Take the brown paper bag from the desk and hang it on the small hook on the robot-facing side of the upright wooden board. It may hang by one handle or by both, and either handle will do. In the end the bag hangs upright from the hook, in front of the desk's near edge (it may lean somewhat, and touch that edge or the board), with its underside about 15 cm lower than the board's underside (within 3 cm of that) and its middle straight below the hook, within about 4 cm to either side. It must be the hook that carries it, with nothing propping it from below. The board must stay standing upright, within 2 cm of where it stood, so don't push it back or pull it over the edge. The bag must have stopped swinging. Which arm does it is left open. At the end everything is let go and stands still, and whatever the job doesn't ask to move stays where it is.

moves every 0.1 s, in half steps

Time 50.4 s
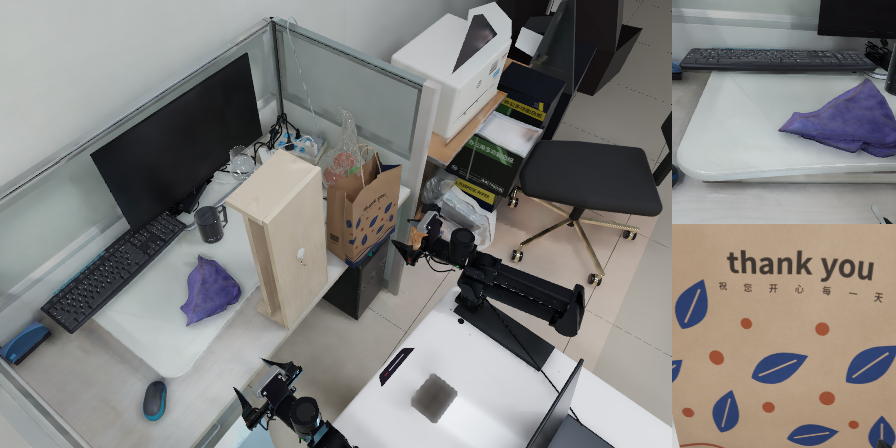C551 R553782474417509555555504583087 L458778364422506563563497578088

R495470512503502500490
R489440523506504500490
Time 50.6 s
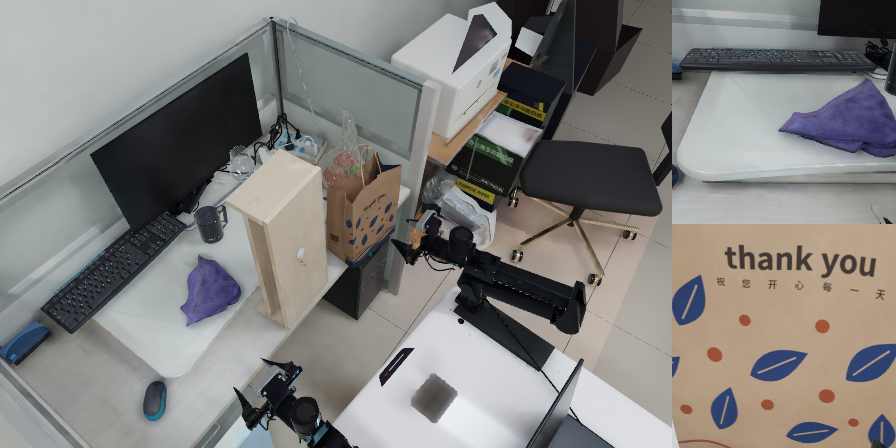C551 R552780475417511555556504583081 L458778364422506563563497578088

R484400533511506504481
R482386537514506504486
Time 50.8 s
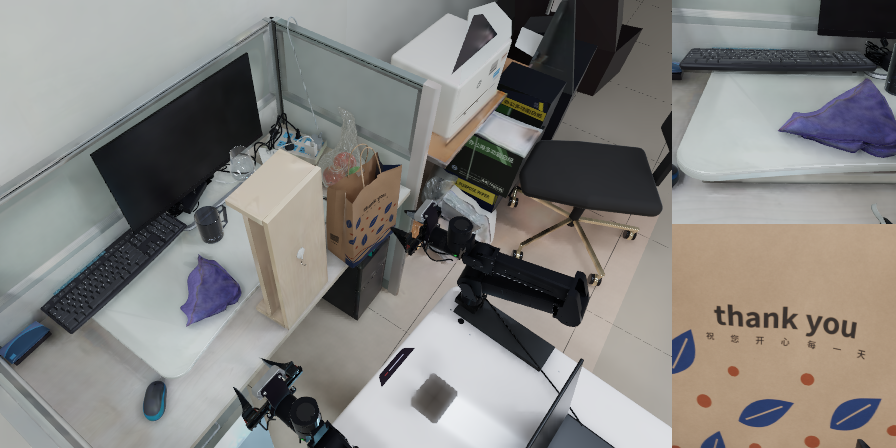C551 R550771478418509557557501582068 L458778364422506563563497578088

R482386540515508502481
R482390540515508502487
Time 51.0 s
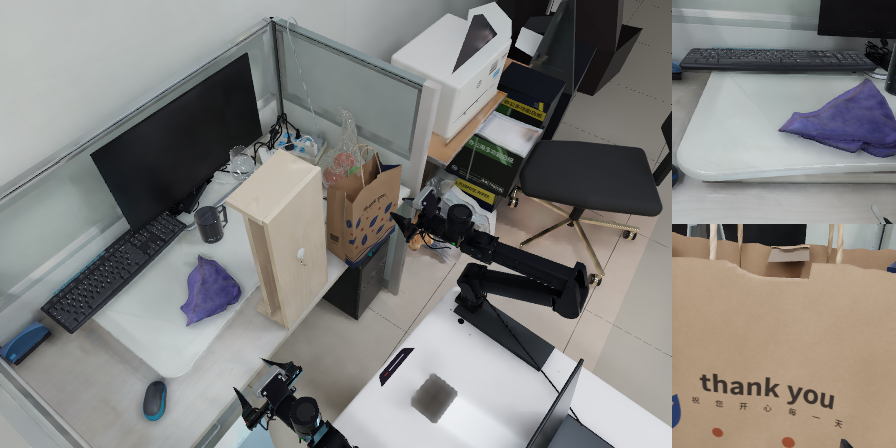C551 R548761482420507559559498581056 L458778364422506563563497578088

R485392540514508501484
R485392540514508501490
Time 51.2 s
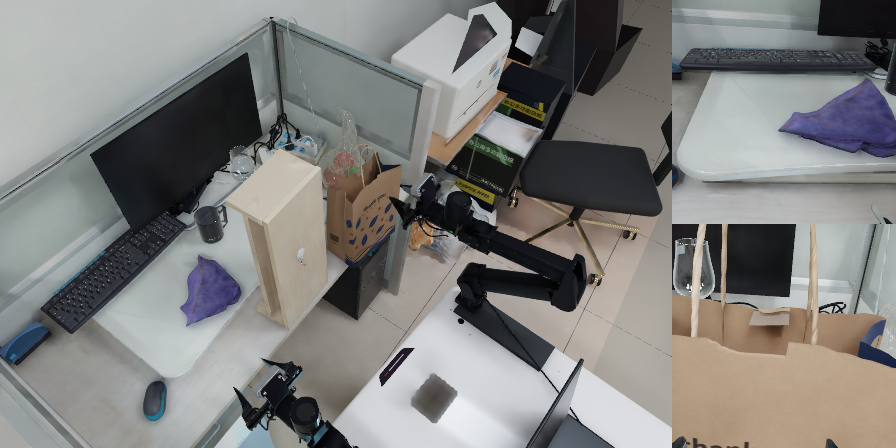C551 R547750486421504561561495579046 L458778364422506563563497578088

R483396539513508499489
R485400540511508498493
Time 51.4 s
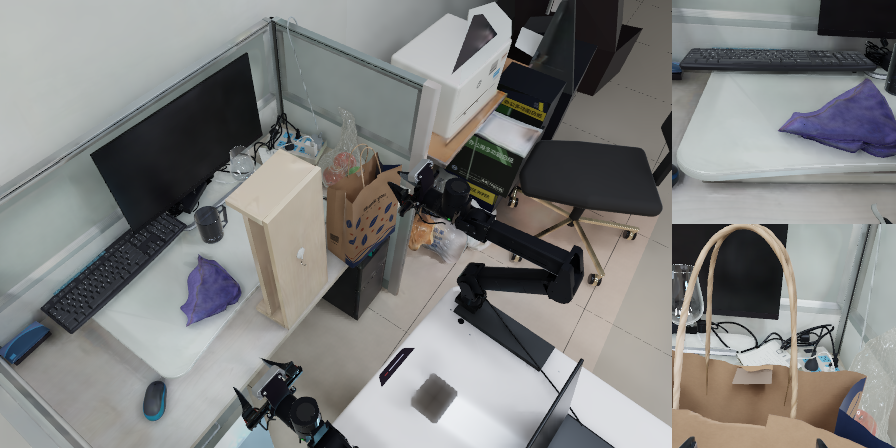C551 R544740490422502563563492578039 L458778364422506563563497578088

R493440525506504498500
R499478508
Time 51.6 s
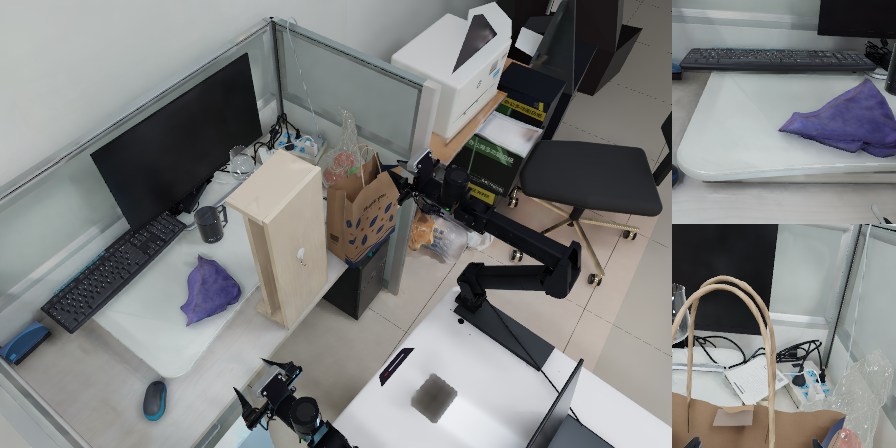C551 R544735492423501564564491576037 L458778364422506563563497578088

hold
hold
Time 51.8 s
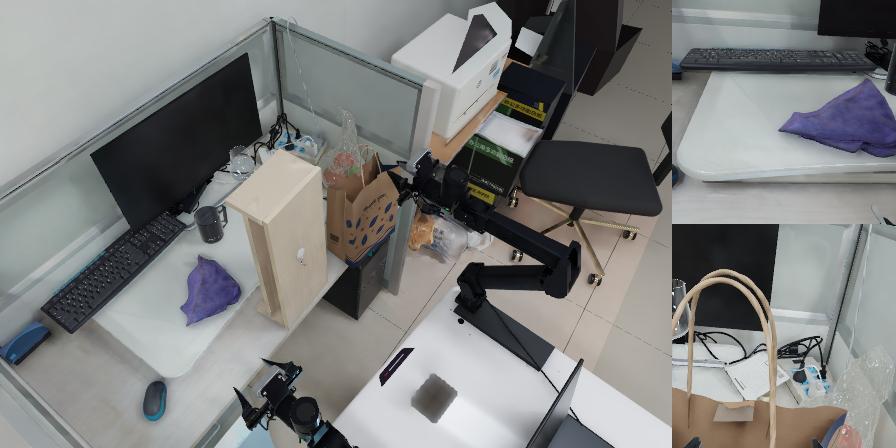C551 R544736492423502564564490576037 L458778364422506563563497578088

R502496499
R502496499
R500496500
R501496502
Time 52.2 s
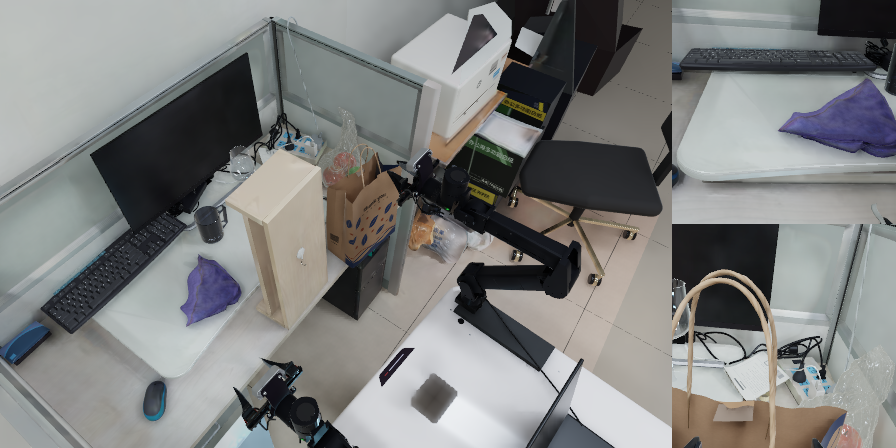C551 R544735492423502564564490576037 L458778364422506563563497578088

R501496502
hold
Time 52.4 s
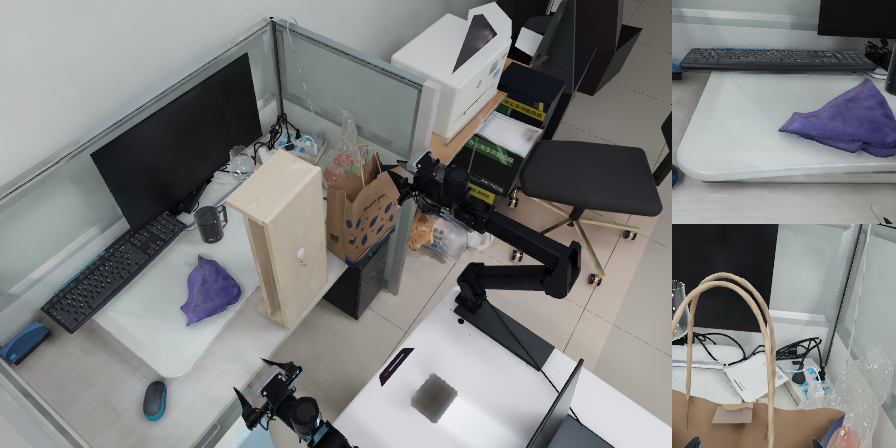C551 R544735492423502564564490576037 L458778364422506563563497578088

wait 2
R485508516503502497500
R472516532508504493500
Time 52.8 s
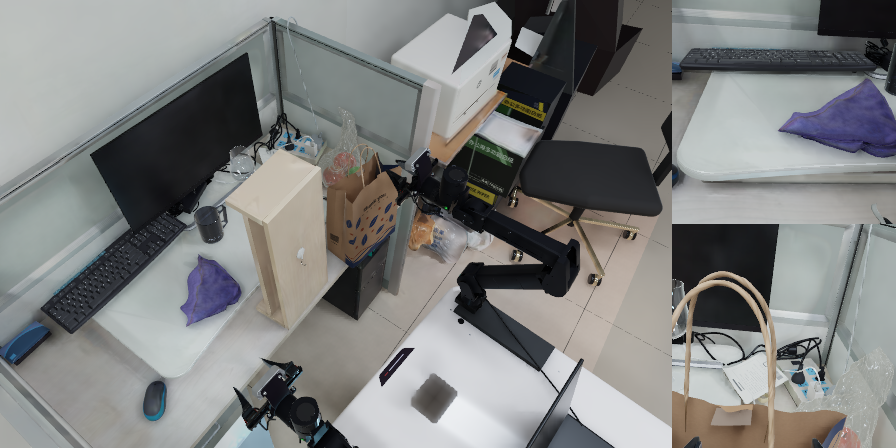C551 R542736494424502564564488576037 L458778364422506563563497578088

R462512544512506495500
R457506548510506496500
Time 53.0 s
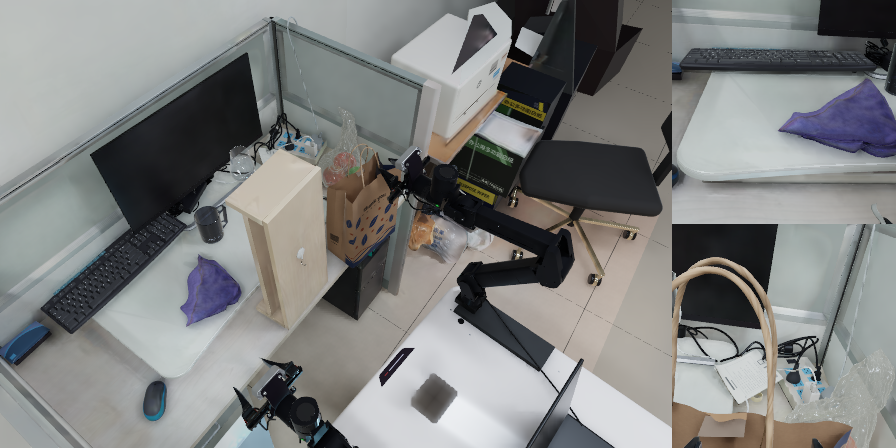C551 R537739498424503565564485575037 L458778364422506563563497578088

R474498534506504500500
R478488527505504503495
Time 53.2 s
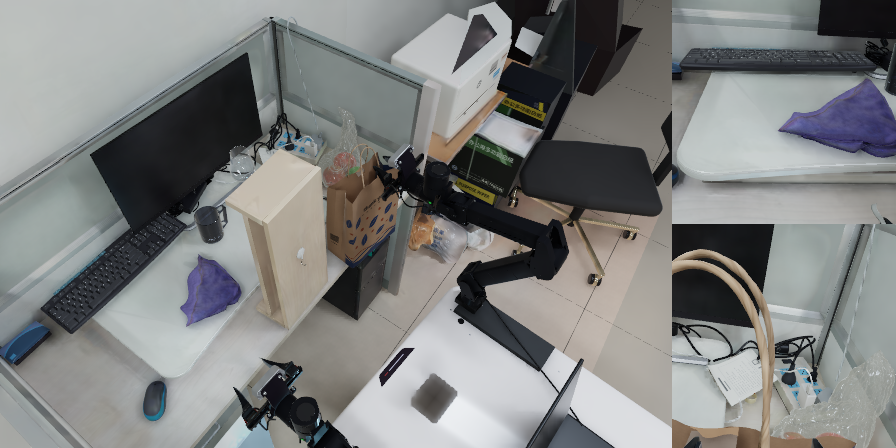C551 R534739501425503566564483575036 L458778364422506563563497578088

R474488528504502505495
R473494529
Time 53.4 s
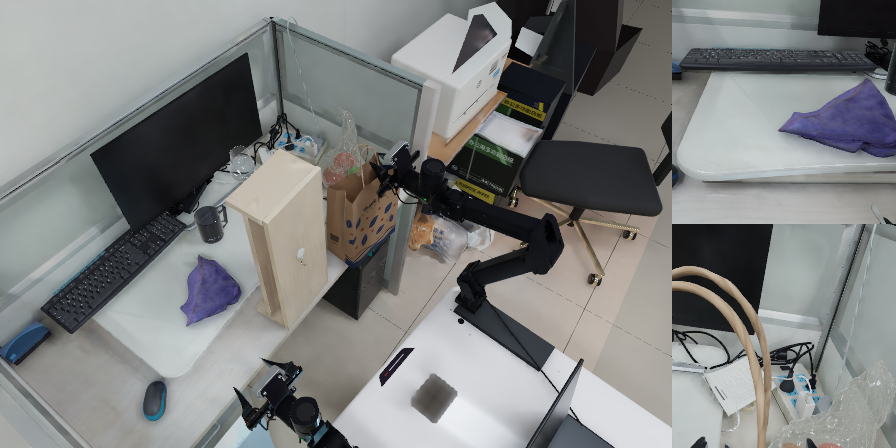C551 R532739504425503566565483574033 L458778364422506563563497578088

R485492516
R488490513
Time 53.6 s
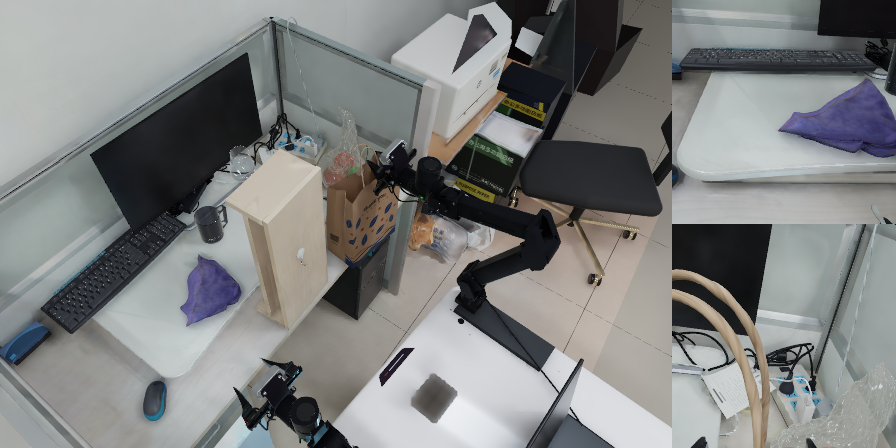C551 R530739506425503566565483574032 L458778364422506563563497578088

R486492515
R486496515
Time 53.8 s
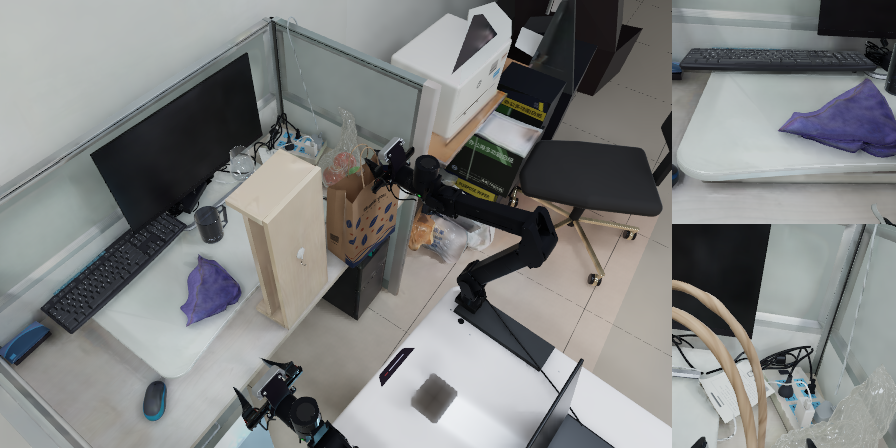C551 R528739507425503566565483574032 L458778364422506563563497578088

R489494512
R489492512
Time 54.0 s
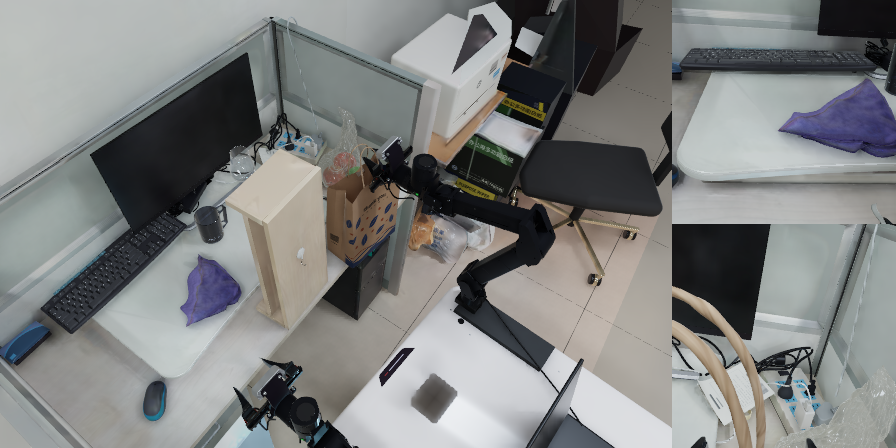C551 R527739508425502566565483574032 L458778364422506563563497578088

R489492512
R491494511
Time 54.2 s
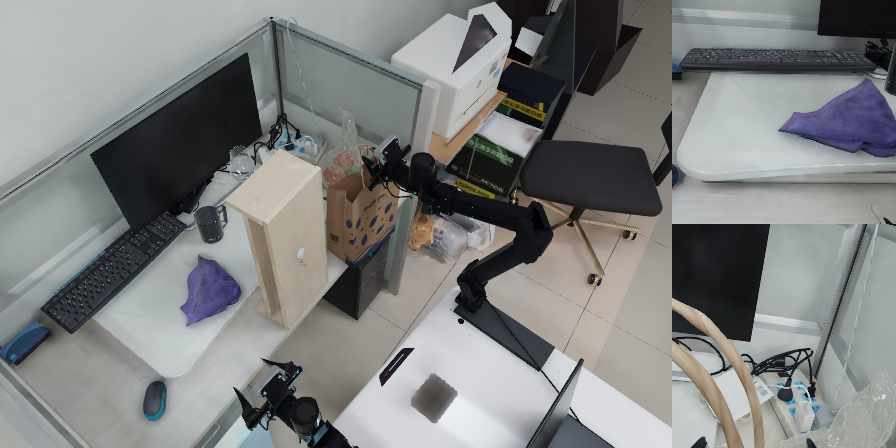C551 R526739509425502567565483574032 L458778364422506563563497578088

R494494508
R497494505
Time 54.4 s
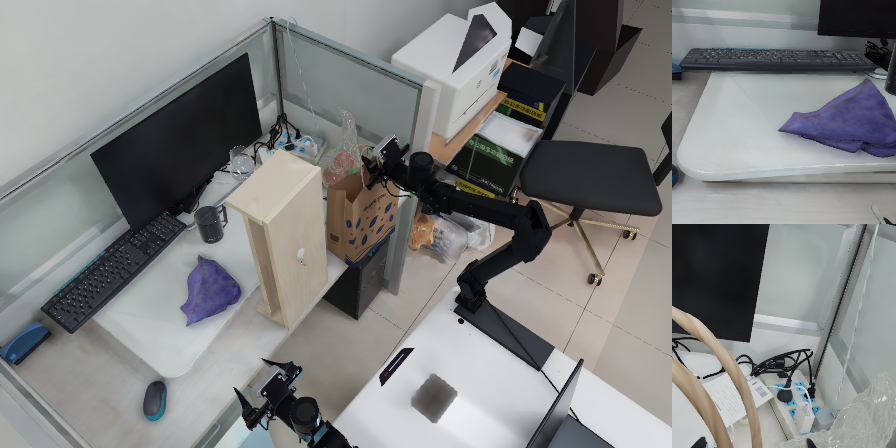C551 R526739510425502567565483574032 L458778364422506563563497578088

R498494501
R500494500
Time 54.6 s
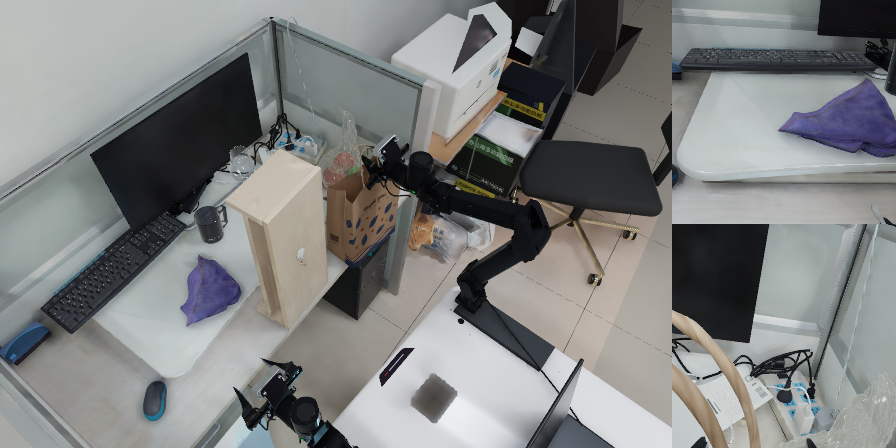C551 R526739510425502567565483574032 L458778364422506563563497578088

R501494502
R501494502
R500494500
R500496500
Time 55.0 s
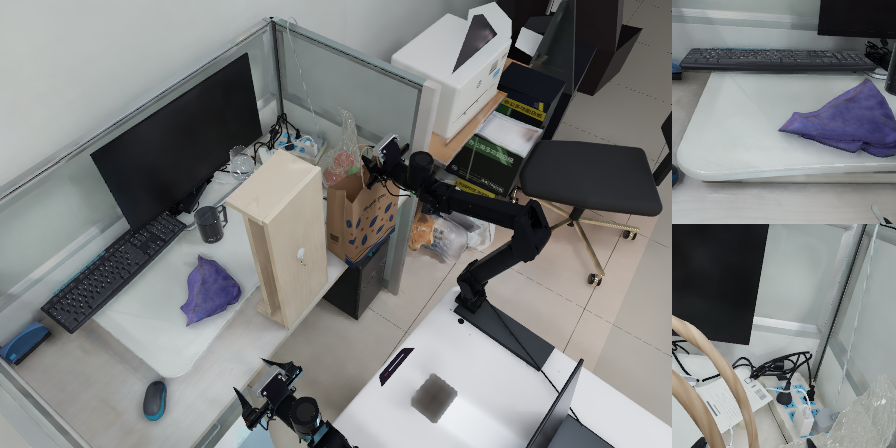C551 R526739510425502567566483574032 L458778364422506563563497578088

hold
hold
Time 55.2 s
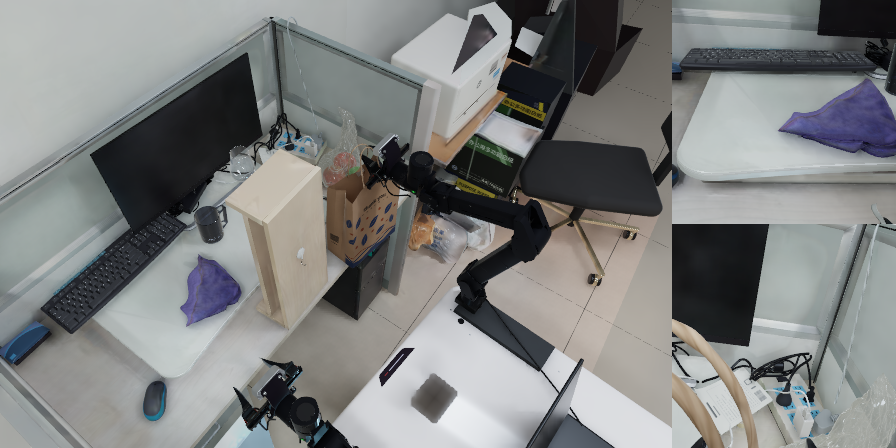C551 R526739510425501567566483574032 L458778364422506563563497578088

hold
hold
R500500500500500500467
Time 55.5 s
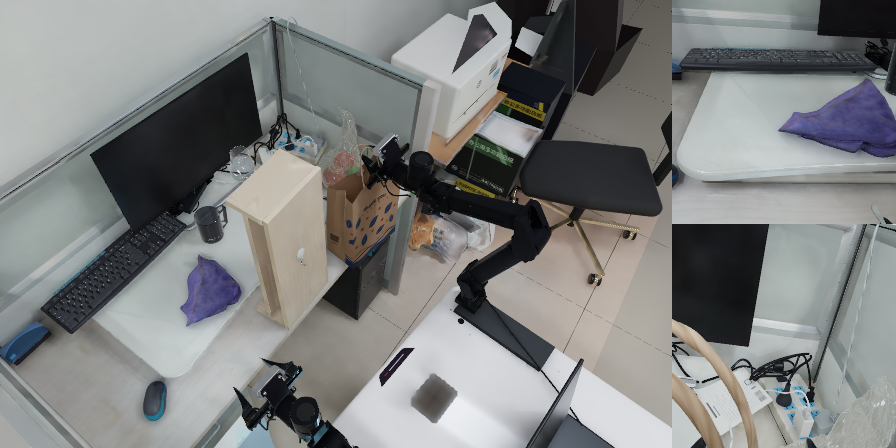C551 R526739510425501567566483574025 L458778364422506563563497578088

R500500500500500500467
R500500500500500500483
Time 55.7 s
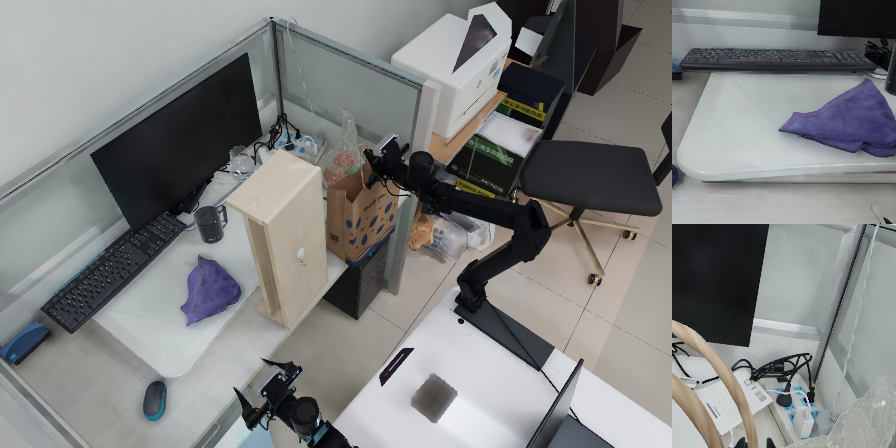C551 R526738510425501567566483574003 L458778364422506563563497578088

hold
hold
hold
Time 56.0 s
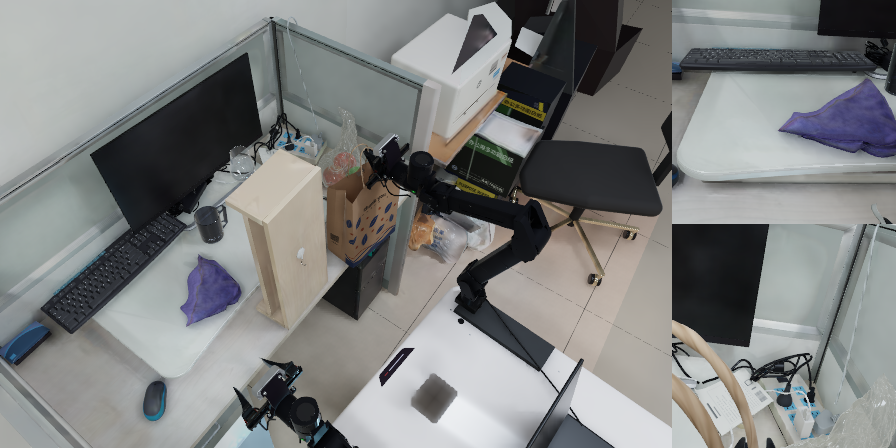C551 R526738510425501567566484574003 L458778364422506563563497578088

R503484497499500498497
R506468495497500497497
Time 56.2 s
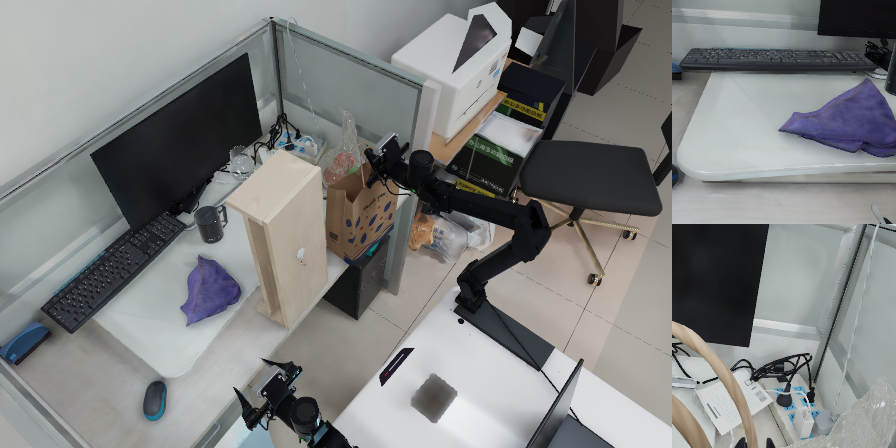C551 R526737510425502567566484574003 L458778364422506563563497578088

R509458492496502495497
R509458492495502494497
